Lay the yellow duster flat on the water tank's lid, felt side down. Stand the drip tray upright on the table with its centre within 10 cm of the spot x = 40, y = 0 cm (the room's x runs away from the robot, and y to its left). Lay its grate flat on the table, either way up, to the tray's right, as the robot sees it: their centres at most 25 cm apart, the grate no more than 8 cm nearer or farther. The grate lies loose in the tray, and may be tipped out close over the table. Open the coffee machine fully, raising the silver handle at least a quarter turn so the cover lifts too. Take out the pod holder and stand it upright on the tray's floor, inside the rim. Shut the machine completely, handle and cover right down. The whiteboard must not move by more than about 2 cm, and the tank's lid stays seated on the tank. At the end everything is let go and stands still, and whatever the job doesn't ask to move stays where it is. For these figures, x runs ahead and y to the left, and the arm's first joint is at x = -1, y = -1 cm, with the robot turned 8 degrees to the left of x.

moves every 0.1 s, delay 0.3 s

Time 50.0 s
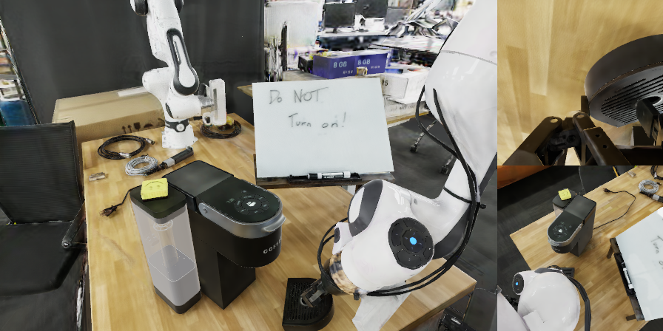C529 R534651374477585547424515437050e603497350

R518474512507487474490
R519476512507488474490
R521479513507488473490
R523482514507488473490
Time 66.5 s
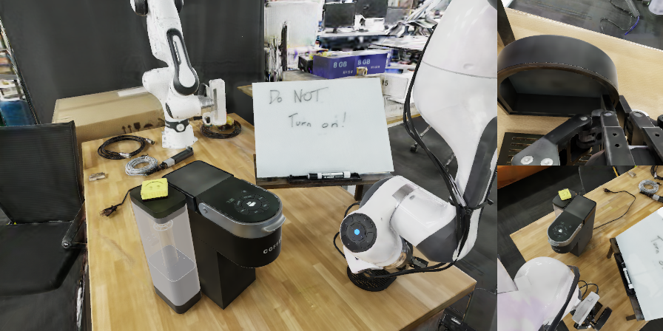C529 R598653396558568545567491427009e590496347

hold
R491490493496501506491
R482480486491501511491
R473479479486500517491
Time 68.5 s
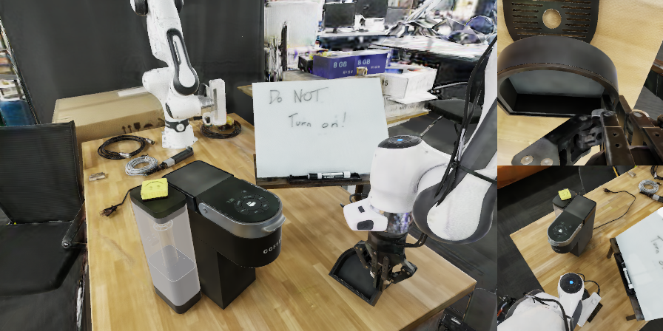C529 R569648370501600491568492427009e614486340

R459515487484501526491e566562528
R458515491485501526491e563568525
R459514495486501524491
R464511500489501521491
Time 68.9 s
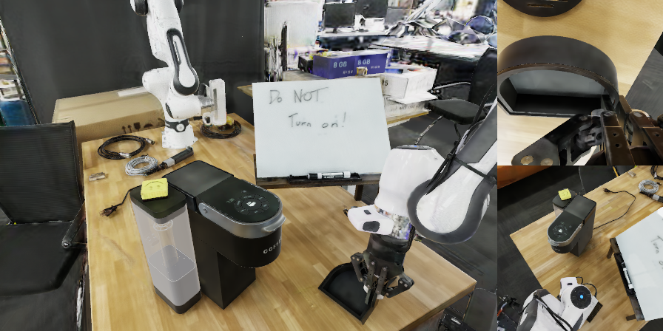C529 R561652360479594472569494428009e631497346

R468509504491501519491
R472506507493501517491
R476505508494501515491
R478503509495502513491
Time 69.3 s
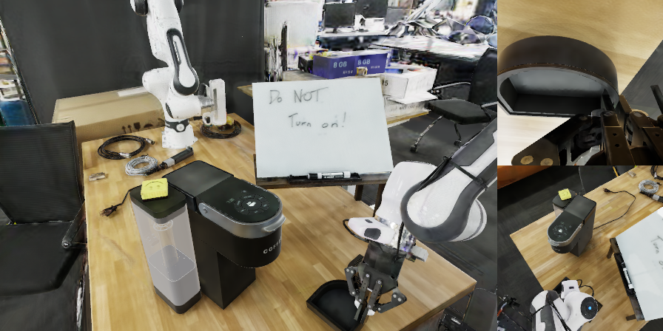C529 R554656355465585461569495428009e642509351

R480503509496502512491
R482502509497501511491
R485502511498501509491
R488501513499501507491
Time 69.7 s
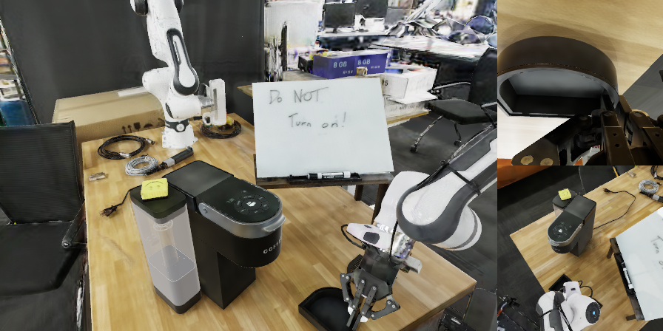C529 R550658352457579456569497428009e648519353

R491501514500501506491
R492502515501500505491
R493502515501500505491
R494502515501501505491
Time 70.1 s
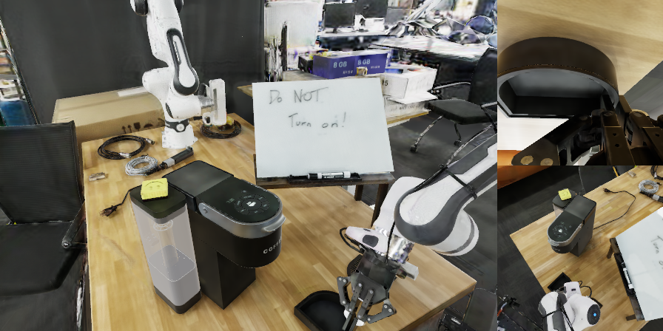C529 R548659351454575453569497427009e650523353

R494502514501501504491
R494502514501501504491
R495502514501501504491
R495502514501501504491
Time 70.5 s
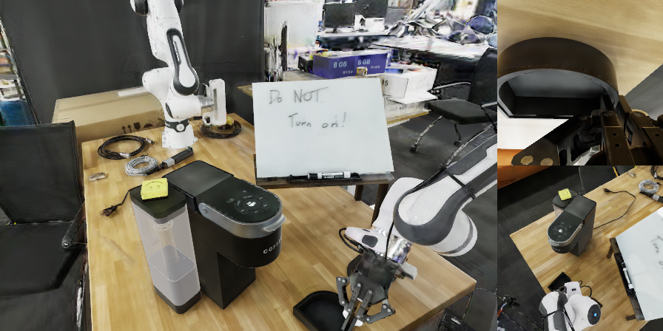C529 R547659352453575453569498428009e651524353

R495501512501501504491
R496500509501501503491
R497500506
R499500503
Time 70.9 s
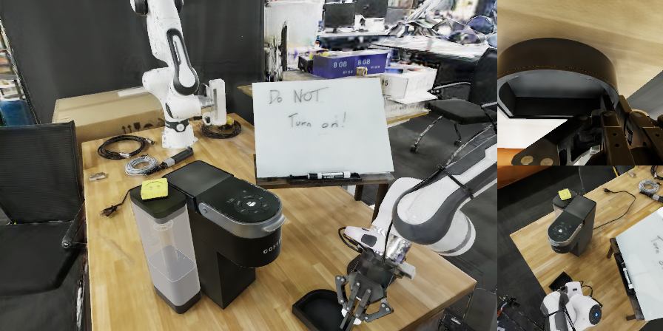C529 R547659353452574453569499427009e651526354

hold
hold
hold
hold
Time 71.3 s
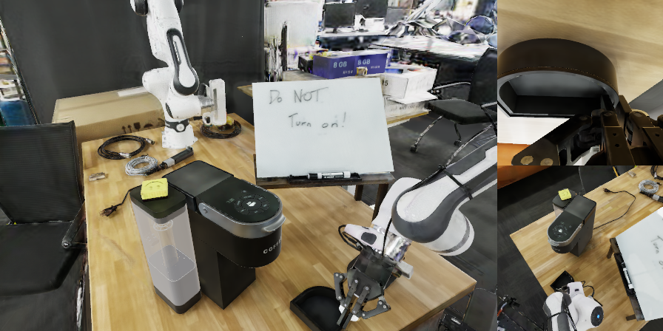C529 R546659355449573454568501427009e653528353

R501500500501499500527
R501501500501499500527
R502485501501499499526
R503468502500500499517
R497451502499506500500
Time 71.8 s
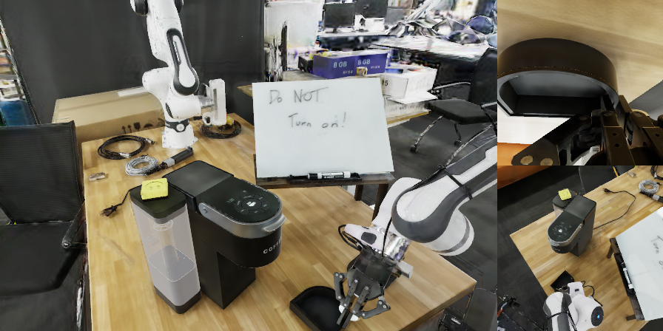C529 R546659355449573454568501427019e653528353

R494439499498513499494
R489435493497520499485
R484436489497524498486
R480440487497527498484
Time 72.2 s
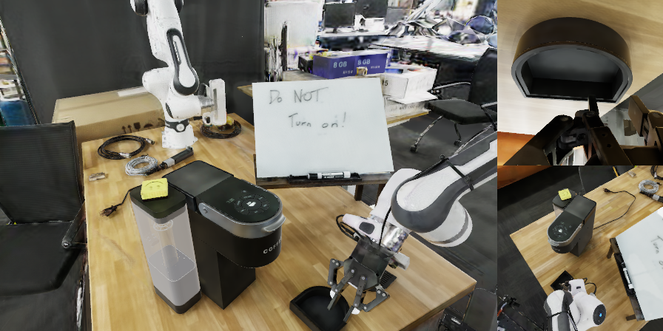C529 R543652358446572456567504425036e655525351

R478443486497528498491
R478445487497529498485
R479446488497529497493
R481448489497529497490
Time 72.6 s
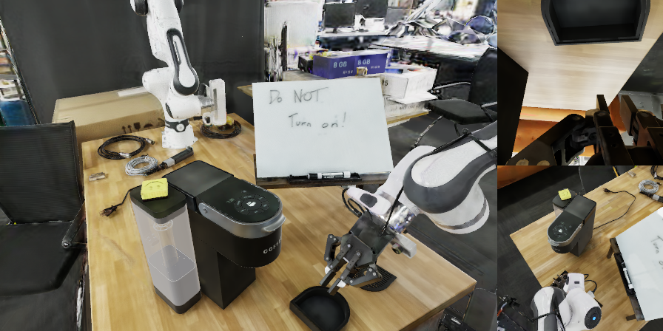C529 R535632359435568467548505413016e659517343

R482450490497529496500
R483453490497530496500
R483455491496530496500
R494474492497522494500
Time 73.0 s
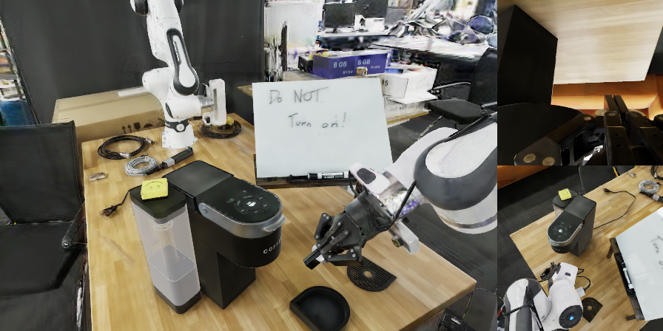C529 R524613358425564485522503403002e658508339

R503493494498514493500
R510506498499508493500
R512509501500506494500
R510508500500505496500
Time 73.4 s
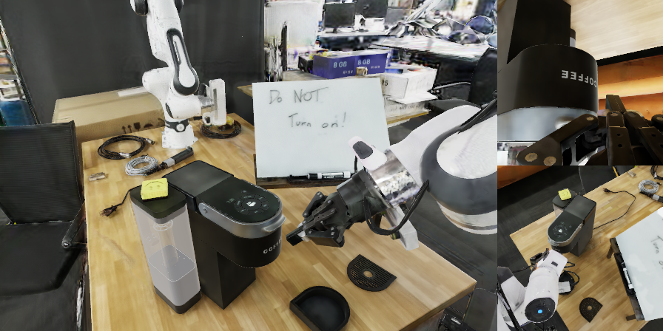C529 R515597356422563501499500400000e651497335

R509507500500505496500
R508506499500503497500
R505505499500502497500
R503503500
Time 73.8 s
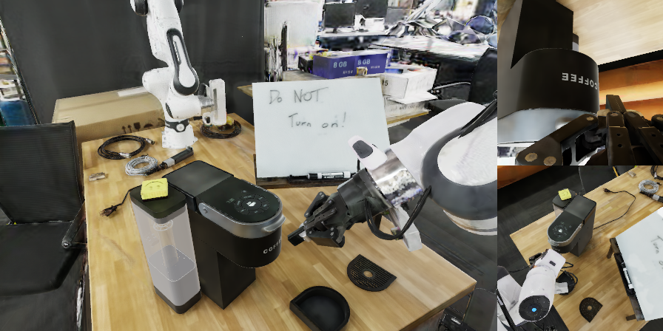C529 R517598356424565503496500400000e648493333

hold
hold
hold
R498498500
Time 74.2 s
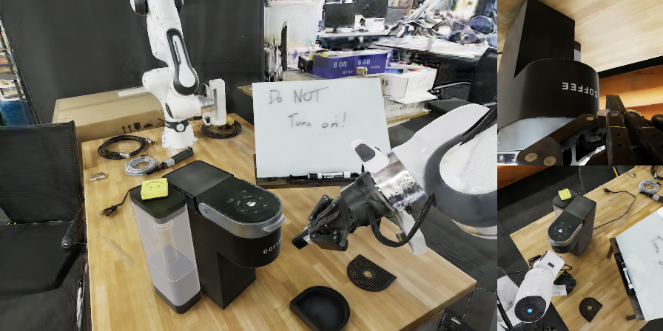C529 R518600356426567505493500400000e646491332

R498498500
R498498500
R498498500
R499499500
R499499500
hold
R492498505
R485498511
R478496516
R474497519
R479492514
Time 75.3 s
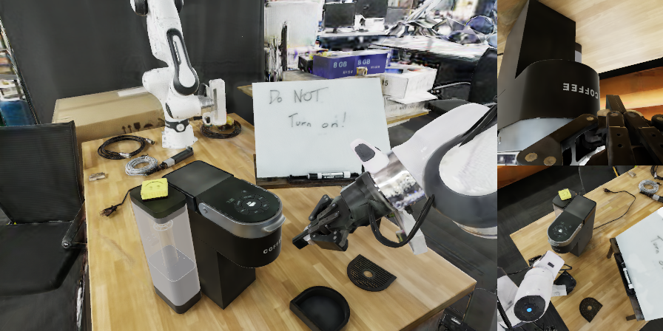C529 R518600357426568505493500400000e645490332

R487488509
R494484505
R498481504
R499473506
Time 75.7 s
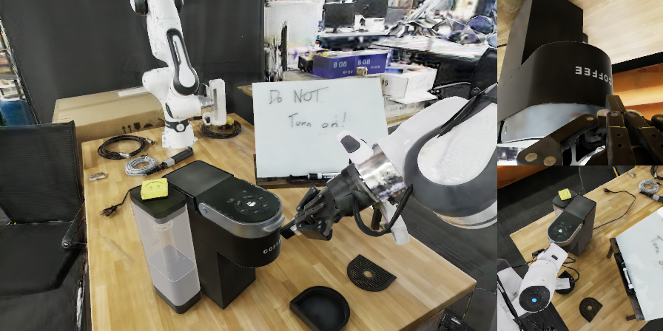C529 R512596361425566506492501400000e642490334

R498468507
R495462510
R492459513
R488459518500499497500
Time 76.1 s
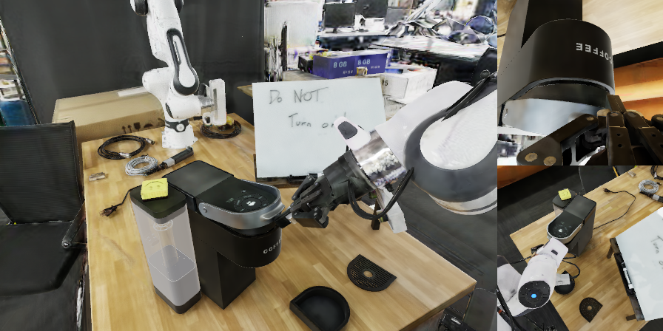C529 R510590361424565505493500400000e644488331

R484461522500500497500
R485465522499501495500
R486467520499502493500
R501481507497506485500
